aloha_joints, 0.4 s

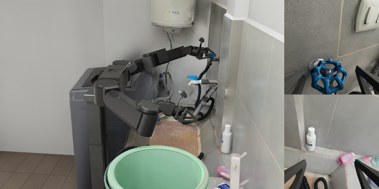R joints -89 53 110 -141 -46 -84 46, 539 -227 223, 94 -1 -34, 9 -96 26, 90. L joints 84 -67 -63 41 88 -52 -26, 681 557 359, 90 -43 -11, -43 -90 1, 87. Torso joints 32. Base. Camera 458 -1590 834, -11 93 -34, 99 12 0
[1.463, -1.164, -1.099, 0.718, 1.541, -0.900, -0.456, 0.87, -1.551, 0.932, 1.926, -2.464, -0.800, -1.467, 0.809, 0.90, 0.032, 0.000, 0.000, 0.000]

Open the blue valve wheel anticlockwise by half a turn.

[1.491, -1.112, -1.100, 0.614, 1.541, -0.974, -0.482, 0.81, -1.551, 0.932, 1.926, -2.464, -0.800, -1.467, 0.809, 0.90, 0.032, 0.000, 0.000, 0.000]
